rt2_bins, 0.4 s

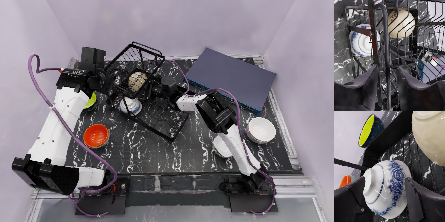R 432 193 82, 34 93 -13, 53 -30 -79, 60. L 342 262 283, 65 22 -72, 73 -46 52, 28. Camera -126 25 850, 51 2 -86, 0 -100 -2

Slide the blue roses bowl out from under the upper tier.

0 128 128 128 128 128 128 86 128 127 128 128 128 128 198
